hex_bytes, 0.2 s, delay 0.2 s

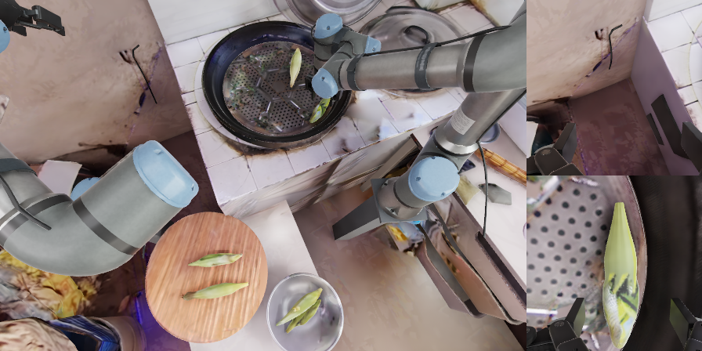R 229 840 642, 15 98 -10, 82 -18 -55, 74. L -543 473 569, -4 87 50, 100 2 4, 88. Camera 1221, 0 93 37, 100 0 0

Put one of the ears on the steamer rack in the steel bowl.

7E47F0874800800800494800800800800800800000
